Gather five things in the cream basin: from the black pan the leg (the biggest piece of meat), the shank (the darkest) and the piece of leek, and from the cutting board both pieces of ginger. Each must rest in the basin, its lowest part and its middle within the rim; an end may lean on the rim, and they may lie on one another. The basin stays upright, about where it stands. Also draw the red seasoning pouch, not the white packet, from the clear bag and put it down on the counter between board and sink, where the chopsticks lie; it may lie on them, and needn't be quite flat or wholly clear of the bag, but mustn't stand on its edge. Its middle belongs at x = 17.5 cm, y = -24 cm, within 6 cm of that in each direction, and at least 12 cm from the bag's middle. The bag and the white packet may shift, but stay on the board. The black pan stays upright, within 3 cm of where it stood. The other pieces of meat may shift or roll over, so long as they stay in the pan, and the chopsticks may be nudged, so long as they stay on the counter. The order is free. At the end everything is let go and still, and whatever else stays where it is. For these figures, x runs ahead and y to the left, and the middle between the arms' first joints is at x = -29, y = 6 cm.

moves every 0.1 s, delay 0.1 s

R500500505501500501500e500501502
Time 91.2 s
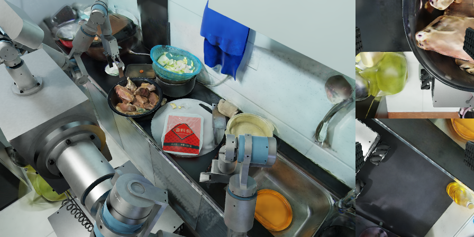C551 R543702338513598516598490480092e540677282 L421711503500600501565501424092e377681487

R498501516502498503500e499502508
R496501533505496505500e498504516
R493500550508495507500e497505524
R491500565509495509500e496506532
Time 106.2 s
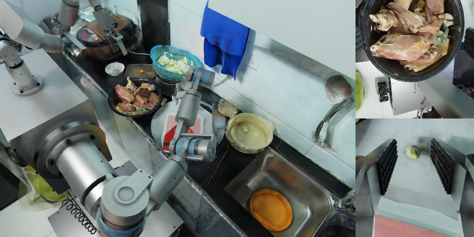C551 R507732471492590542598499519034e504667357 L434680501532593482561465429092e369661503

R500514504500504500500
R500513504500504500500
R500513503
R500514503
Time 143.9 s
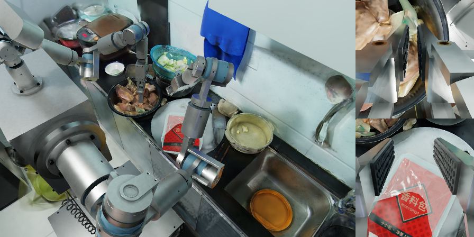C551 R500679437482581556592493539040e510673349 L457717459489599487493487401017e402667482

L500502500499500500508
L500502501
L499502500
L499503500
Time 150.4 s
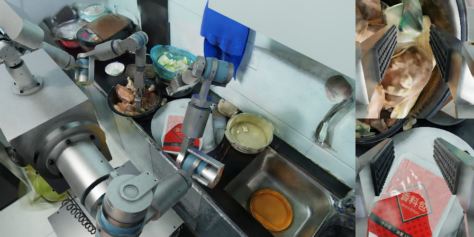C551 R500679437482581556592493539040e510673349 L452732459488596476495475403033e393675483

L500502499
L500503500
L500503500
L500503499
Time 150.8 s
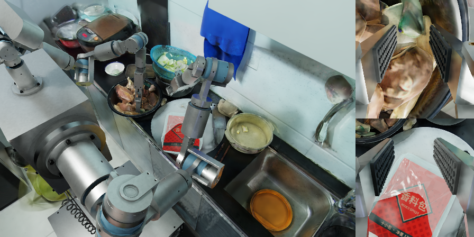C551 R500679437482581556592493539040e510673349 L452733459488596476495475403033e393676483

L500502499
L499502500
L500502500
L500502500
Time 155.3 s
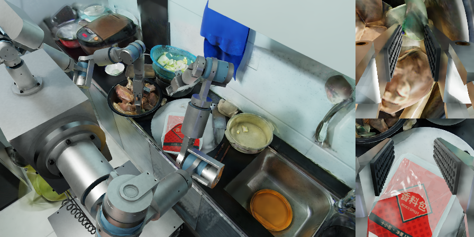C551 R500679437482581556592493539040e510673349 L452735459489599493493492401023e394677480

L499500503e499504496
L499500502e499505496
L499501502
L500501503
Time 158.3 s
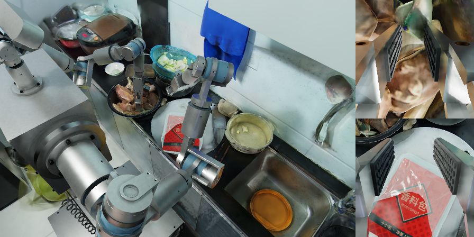C551 R500679437482581556592493539040e510673349 L452736461489599489495488401023e392678481

hold
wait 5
L500499500495501500500
L500498500491501500500
L500498501492500501500
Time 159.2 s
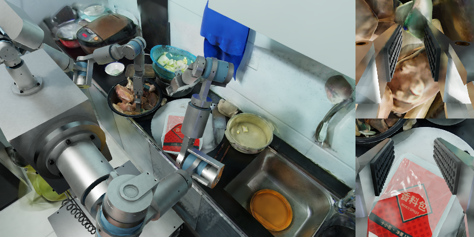C551 R500679437482581556592493539040e510673349 L452736462489598485494484402023e392678481

L500499499497500501512
L500500498500500500512
L500500498501501499509
L501500498
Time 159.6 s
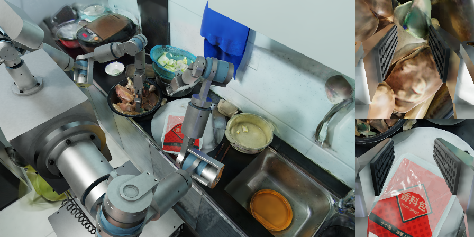C551 R500679437482581556592493539040e510673349 L452735461489597480493479402032e391677482

L501500498
L500500498501501500500
hold
L501501499501501500500
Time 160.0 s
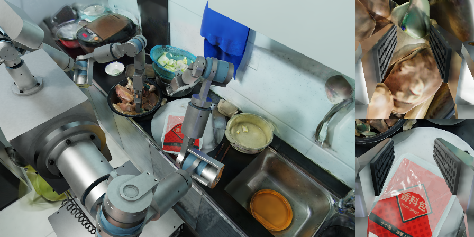C551 R500679437482581556592493539040e510673349 L452736461489598481492480402033e392677482

L502501499502501500500
L503500499503502500500
L502501499505501499500
L500502499507500499500
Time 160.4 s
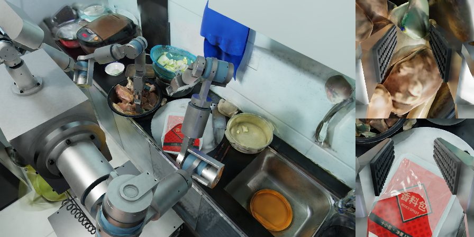C551 R500679437482581556592493539040e510673349 L452736461488598485490484402033e393677481

L499502500505501500500
L500502500505501500500
L500502499506500499500
L500501499505500499500
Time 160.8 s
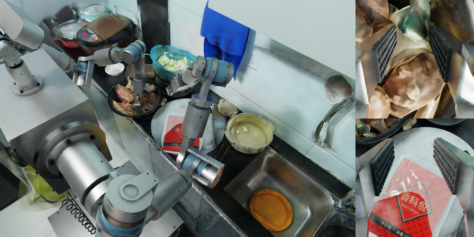C551 R500679437482581556592493539040e510673349 L453736460490599494489493401033e393678480

L500502500
L500500500
L500500500
hold
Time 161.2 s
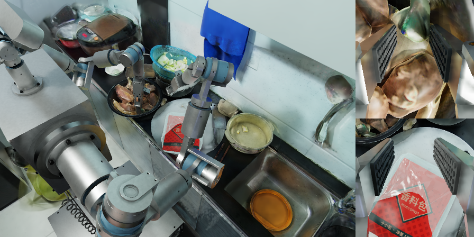C551 R500679437482581556592493539040e510673349 L453736460491600497489496401033e394678479

hold
L500501500501500504500
L500502500503500508500
L500501500502500505500
hold
L500501500500500500489e502504493
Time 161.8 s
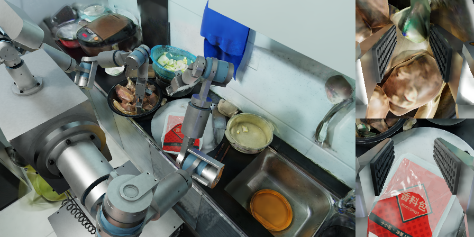C551 R500679437482581556592493539040e510673349 L453737460484599500489498401034e398676477

L500501500500500501489e502504493
L500501499500500501492
hold
hold
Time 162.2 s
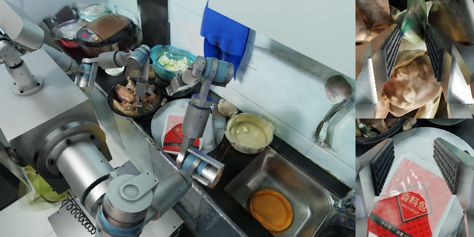C551 R500679437482581556592493539040e510673349 L453737461483599500490498401025e399677476

hold
hold
hold
hold
hold
L500500500
hold
L500499500
L500498500
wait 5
L500500499500500500495
L500500500500500500495
L500500500500500500492
L500500500500500500492
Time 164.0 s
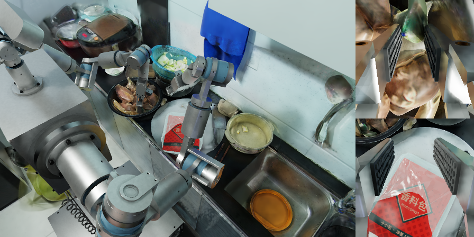C551 R500679437482581556592493539040e510673349 L453737461483599500490498401022e399677476

L500500500500500500492
L500500500500500500492
L500500500500500500492
L500500500500500500492
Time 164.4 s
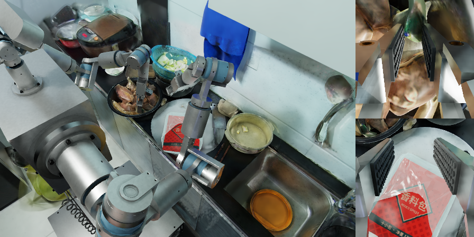C551 R500679437482581556592493539040e510673349 L453736461483599500490498401017e399676476

L500500500500500500493
L500501500500500500506
hold
hold
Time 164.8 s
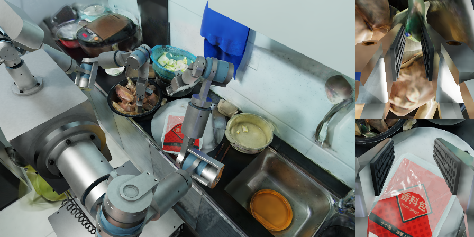C551 R500679437482581556592493539040e510673349 L453736460483599500489498401016e399676476

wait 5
L500499500
L500498500
L500498500
hold
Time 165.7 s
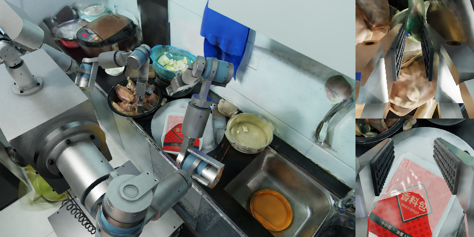C551 R500679437482581556592493539040e510673349 L453736460483599500489498401015e399676476

hold
hold
hold
hold
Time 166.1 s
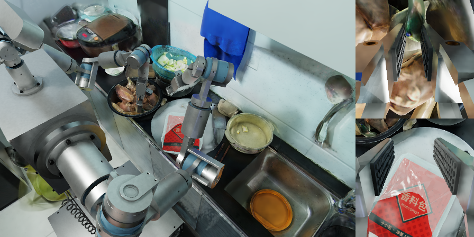C551 R500679437482581556592493539040e510673349 L453736460483599500489498401015e399676476

L501500500500500500504
L500499500
hold
L500500500500500500504
L500500500
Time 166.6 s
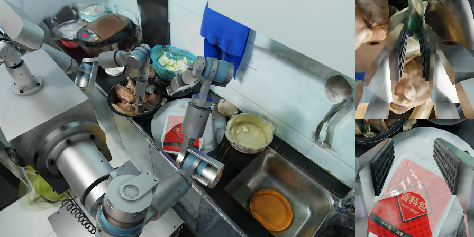C551 R500679437482581556592493539040e510673349 L453736460483599500489498401012e400676476

L500499500500500500504
Le501503495
Le501503495
L500500500500500500504
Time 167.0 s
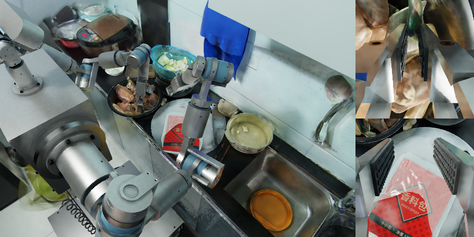C551 R500679437482581556592493539040e510673349 L453736460483599499489498401010e400677475

hold
hold
hold
L500500500500500500504
hold
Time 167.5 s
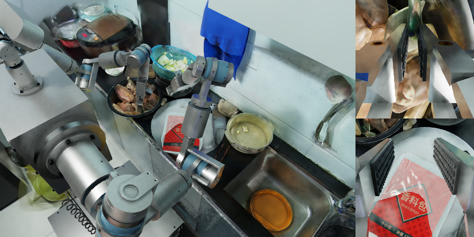C551 R500679437482581556592493539040e510673349 L453736460483599499489498401009e400677475

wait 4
L500499500
hold
L500498500
L500497500
L500497500
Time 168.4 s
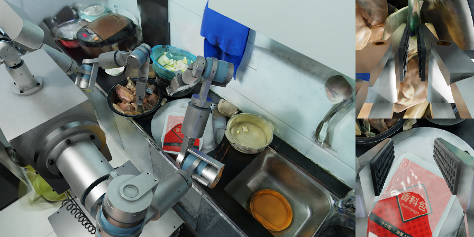C551 R500679437482581556592493539040e510673349 L453735460483599499489498401008e400677475

L500497499
L500496499500500500505
L500496500
L500494500
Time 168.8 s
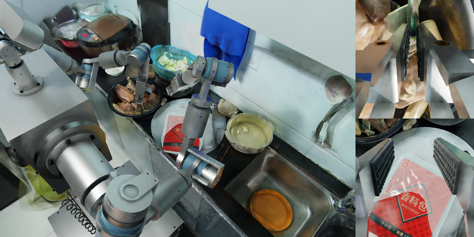C551 R500679437482581556592493539040e510673349 L453734461482598500489498401007e400677475

L500493500
L501488500
L501484500
L504478500
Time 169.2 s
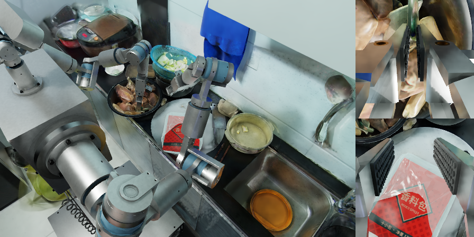C551 R500679437482581556592493539040e510673349 L453730461482598500489498401007e402675475

L506473501
L509471501
L511471500
L507483500e508483507
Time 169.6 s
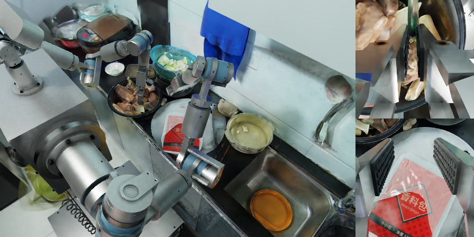C551 R500679437482581556592493539040e510673349 L455719461482598500489498401007e406669475

L503495500e501491508
hold
hold
hold
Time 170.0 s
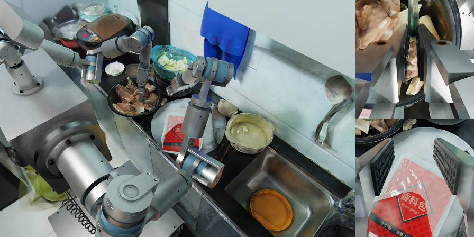C551 R500679437482581556592493539040e510673349 L456717461482598500489498401007e408665476

hold
Le500500500
L503501499499503499500e501499500
L508502498498507499500e502497500
L512502498498510499500e504495499
L514503499498512499500e505494499
L517504498497514498500e505493499
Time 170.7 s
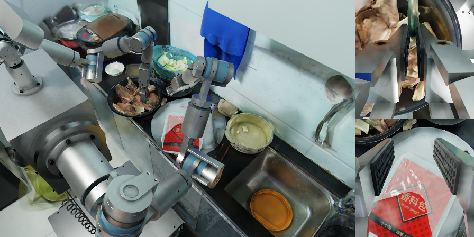C551 R500679437482581556592493539040e510673349 L460718461483599499478495403007e409664476

L520504499497516497500e506492499
L521504499497517497500e507491499
L522505499497519497500e507490498
L524505501497520497500e508489498
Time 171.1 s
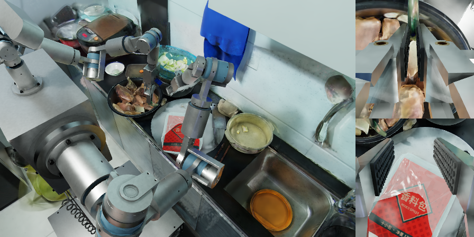C551 R500679437482581556592493539040e510673349 L468720460487599498453492412007e412661476

L525505502498520497500e508488498
L525504502498520496500e507489498
L524504504498520496500e506490498
L523504505499520496500e506489498
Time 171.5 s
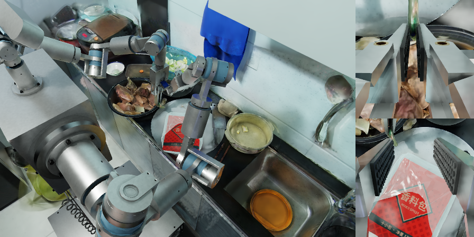C551 R500679437482581556592493539040e510673349 L478722461491600497427492432006e415656475

L522504505500519496500e506489498
L521503506500518496500e506490498
L519502506500516497500e506490498
L517502506501514497500e505491497
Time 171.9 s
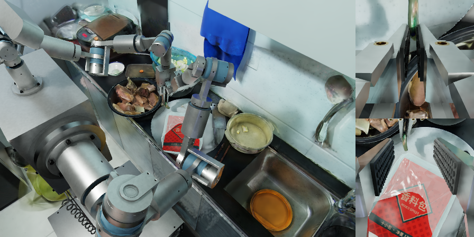C551 R500679437482581556592493539040e510673349 L488724463496600499411496455006e417652474

L515502506501513497500e504493498
L512502505501510498500e503494498
L508500504501507499500e503495498
L505500502500504499500e502497499
